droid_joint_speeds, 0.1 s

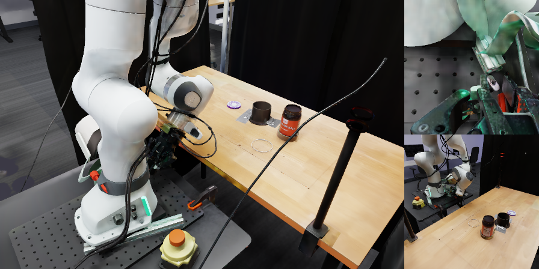R joints 3 13 18 -163 16 134 6, 115 109 23, -70 0 -72, 0 100 0, 26. Camera -192 -560 674, 50 64 -58, 78 -62 0

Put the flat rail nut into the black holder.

[0.01, 0.08, 0.00, -0.03, 0.01, 0.11, -0.01, 0.71]
